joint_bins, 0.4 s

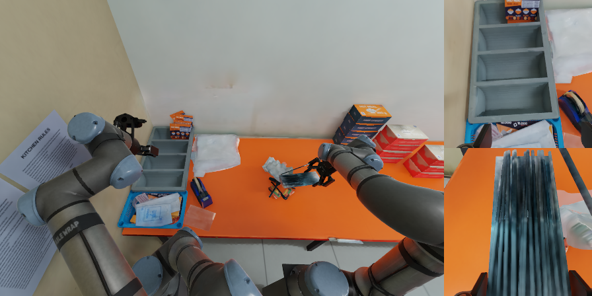R joints -103 -104 -108 -77 122 -121, 448 -404 134, -14 58 -81, 98 21 -1, 83. L joints -45 -54 -111 -86 70 42, 374 361 409, 46 -3 -89, -2 -100 2, 88. Camera -80 46 975, 66 1 -75, 2 -100 0

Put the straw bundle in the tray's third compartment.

128 130 129 126 128 130 124 128 128 128 128 128 128 255
